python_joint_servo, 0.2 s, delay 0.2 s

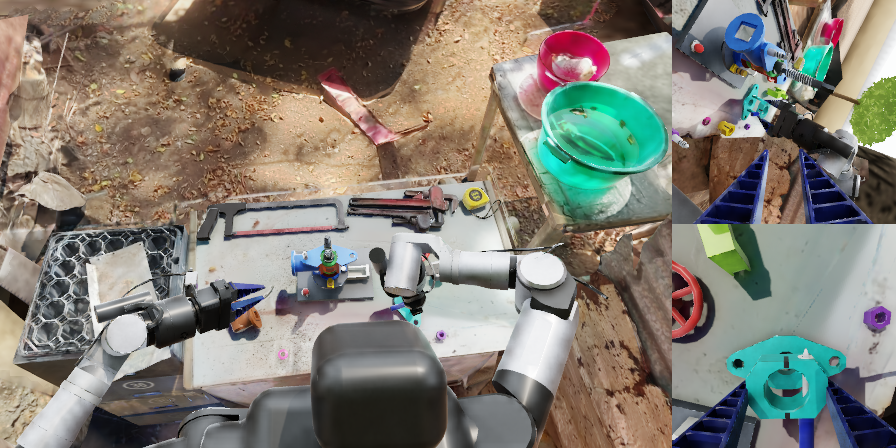R joints -80 -53 82 -106 -72 82 61, 347 -185 76, 6 -25 -97, -97 -25 0, 64. L joints 25 82 20 -128 138 40 51, 315 181 285, 42 -79 -45, 48 -23 85, 30. Camera 18 17 1204, 44 -1 -90, -6 -100 -2
right.servo_j([-1.400, -0.920, 1.432, -1.850, -1.261, 1.440, 1.065])
right.gripper.move(0.064)
left.servo_j([0.445, 1.429, 0.352, -2.234, 2.401, 0.699, 0.889])
left.gripper.move(0.030)

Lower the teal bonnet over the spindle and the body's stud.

right.servo_j([-1.516, -0.989, 1.355, -1.935, -1.392, 1.540, 0.991])
right.gripper.move(0.050)
left.gripper.move(0.031)
